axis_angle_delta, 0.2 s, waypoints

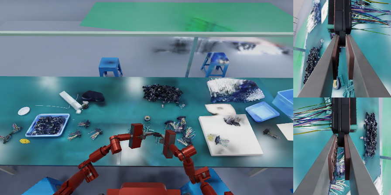R 478 -125 242, 73 22 -65, 68 -12 73, 7. L 504 -36 233, 39 -78 -49, -68 12 -72, 7. Camera -60 -13 1259, 67 1 -74, 1 -100 0

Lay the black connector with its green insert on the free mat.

right rotation: -0.57 -0.23 0.79 0.2; gripper: 2.4
left position: 0.0 0.0 0.0; rotation: 0.78 -0.40 0.48 0.1; gripper: 0.0
